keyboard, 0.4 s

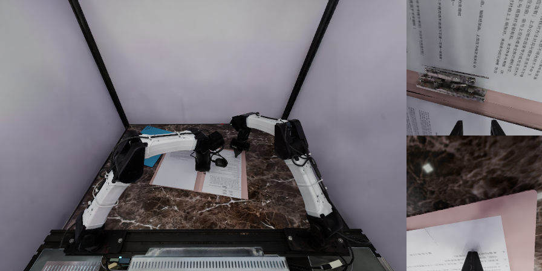R 190 660 588, -13 99 -11, 89 7 -46, 0. L -2 616 469, 3 97 24, -6 24 -97, 25. Camera 675, 0 65 76, 100 1 0

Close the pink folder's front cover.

L> a18 r11 s10 i1 q14 l6 z19
